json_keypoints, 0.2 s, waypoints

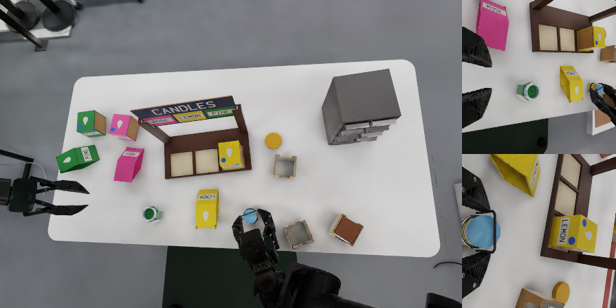R 329 -129 29, 70 27 -67, 36 -93 0, 53. L 348 317 157, 2 -64 -77, -100 -4 0, 30. Camera 305 -201 861, 24 16 -96, 4 -99 -15
{"right": {"points": [245.3, -161.9, 109.1, 315.4, -95.2, 29.4, 342.0, -163.5, 29.3]}, "left": {"points": [345.0, 394.3, 249.2, 323.0, 316.2, 157.4, 372.7, 318.1, 157.3]}}

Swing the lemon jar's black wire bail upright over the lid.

{"right": {"points": [221.6, -172.8, 76.2, 317.6, -119.3, 25.5, 328.9, -149.1, 25.3]}, "left": {"points": [344.7, 395.0, 248.4, 322.4, 316.8, 156.7, 372.3, 318.8, 156.5]}}
